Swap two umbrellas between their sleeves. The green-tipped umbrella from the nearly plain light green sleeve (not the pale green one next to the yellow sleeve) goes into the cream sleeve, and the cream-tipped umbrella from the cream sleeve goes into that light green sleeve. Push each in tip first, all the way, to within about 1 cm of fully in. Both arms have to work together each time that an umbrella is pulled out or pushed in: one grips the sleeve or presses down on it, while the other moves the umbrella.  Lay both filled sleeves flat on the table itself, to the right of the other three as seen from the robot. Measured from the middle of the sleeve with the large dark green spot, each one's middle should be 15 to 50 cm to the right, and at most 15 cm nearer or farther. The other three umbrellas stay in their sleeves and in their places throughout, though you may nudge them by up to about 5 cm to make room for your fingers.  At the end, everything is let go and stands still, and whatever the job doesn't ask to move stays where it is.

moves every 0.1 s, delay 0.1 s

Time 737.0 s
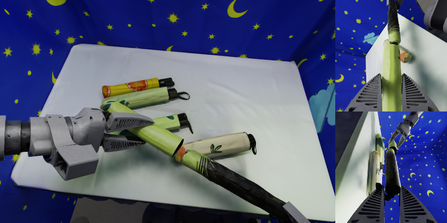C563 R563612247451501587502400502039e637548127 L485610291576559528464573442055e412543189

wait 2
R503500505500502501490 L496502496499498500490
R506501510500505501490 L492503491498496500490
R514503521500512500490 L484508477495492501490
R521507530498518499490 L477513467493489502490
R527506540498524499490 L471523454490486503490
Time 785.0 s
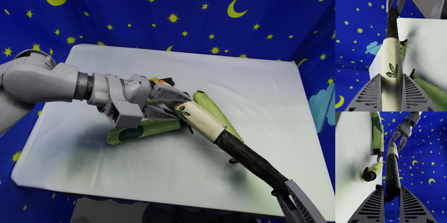C563 R565611260469504595502400505039e640554132 L511610308583554512457577453055e420546225

R482498521 L529501471
R482498521 L529502470
R485499518 L525502473
R488499514 L521502477
R491499509 L514502485
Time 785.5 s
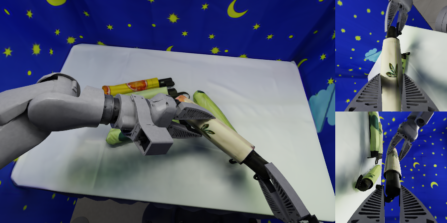C563 R557610269469504595502400504039e633564134 L525610294584553512457577453055e416544216

R495500505 L508502490e499506493
R497501502 L503501497e500507495
R498501500 L502505496
L500503499
hold
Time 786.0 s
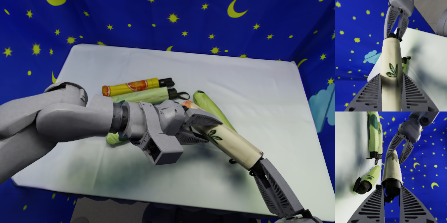C563 R555610270470504595502400504039e631566134 L529610292584554512457577453055e416545214

hold
L499501499499500501534
L499500499499500501534
L495496500500500500526
L490494500
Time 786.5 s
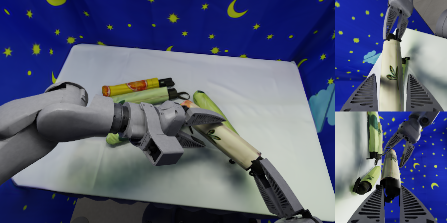C563 R555610270469503595502400504039e631566134 L528610291583554511457576452085e416544213

R506503503500503500490 L480488498
R513505505499505499490 L472484496e494487486
R528509512498512499490 L464485492e493483481
R539512516497517499490 L460493481
R545518519496520499490 L457499476
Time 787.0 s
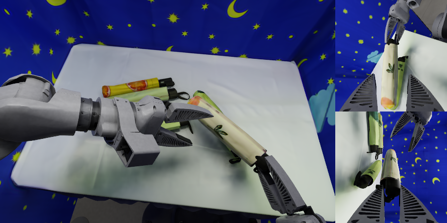C563 R561612273480505598502400506039e626568133 L517602289584553512457578453087e413538208

R545522519495520498490 L457501473e497464480
R535525515494515498490 L456505469e498481475
R525525510493510498490 L458513461496500501500
R513523505493506501490 L461516460495500500500
R507520503493504504490 L462517460494500500500e496524467
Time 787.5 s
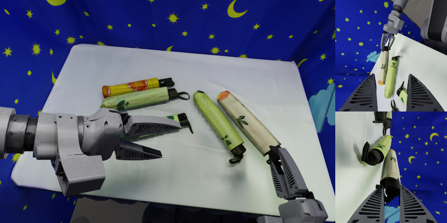C563 R577625281505517598502401517039e613574132 L495599277583554513456578456087e412527196

R503517501493504512490 L474513472495499499500e497526475
R502513501493506518490 L486503488
R502508501493506521490 L494500496
R501509500492506524490 L498501498
R500509500492506525490 Le501513495
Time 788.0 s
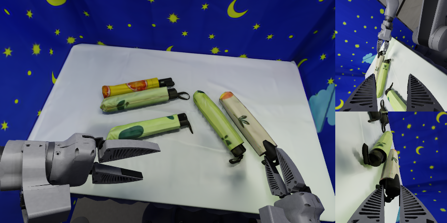C563 R578631282505532595533410528039e610574131 L488602269583554512457577452087e411534188

R500509499493506525490 Le501515495
R500508499493505525490 L501497503
R499508499493505525490
R498508499493504525490e488494493
R498508499493504525490
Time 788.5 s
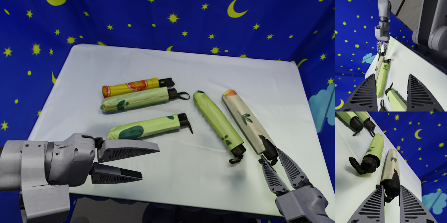C563 R578634283497544590570437533039e607572129 L488602269584554512457577452087e411536187

R497508498494504526490
R497508498494504526490
R498506498495503522490
R498505498496502519490
R499504499497502514490
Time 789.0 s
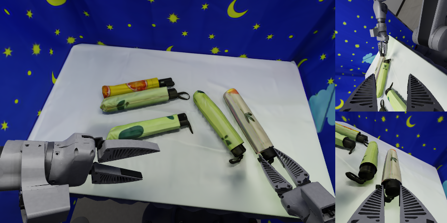C563 R577637283484549586590471533039e602572128 L488602269583554512457577452087e411537187

R499504498497501509490 Le500505499
R499503498498500505490 Le500505499
R499503498
R499503498
R499503498
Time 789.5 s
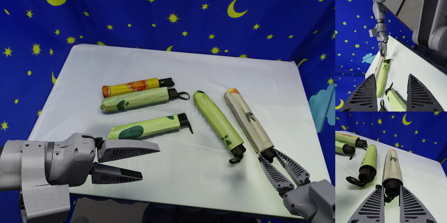C563 R577637283480549585593481533039e600572128 L488602269583554512457577452087e411538187

R499502498
R499502499
R500502499
hold
hold
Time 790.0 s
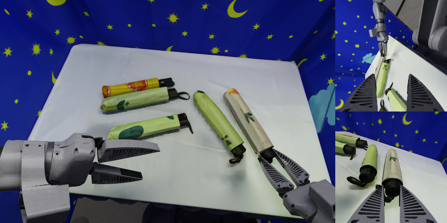C563 R577637283479549584593482533039e600572128 L488602269583554512457577452087e411538187

hold
hold
R500500499500500500526
R500500499500500500526
R501495497500500500521
R501491494
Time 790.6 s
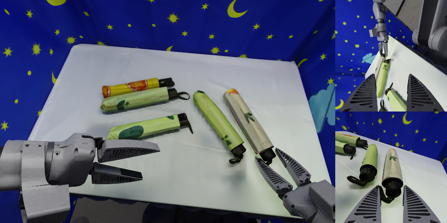C563 R577637282479549584593482533062e600571127 L488602269583554512457577452087e411538187

R502483487
R504477482
R503474479
R503474478
R501481483
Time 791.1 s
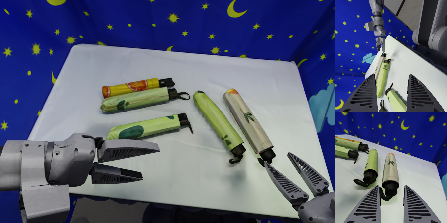C563 R579627276479549585593482533063e601563121 L488602269583554512457577452087e411538187

R500487488
R500494494
R500497498
hold
hold
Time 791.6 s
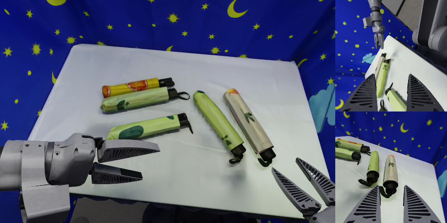C563 R579623272479550584593482533063e601556117 L488602269583554512457577452087e411538187

hold
hold
hold
hold
hold
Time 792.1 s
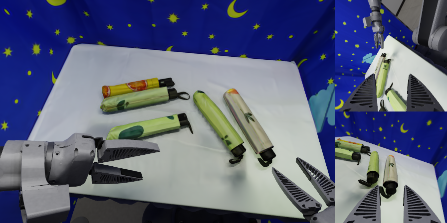C563 R579623272479549584593482533063e601556117 L488602269583554512457577452087e411538187

hold
hold
hold
hold
hold
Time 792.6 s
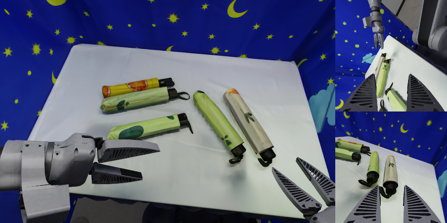C563 R579623272479549584593483533063e601556117 L488602269583554512457577452087e411538187

done
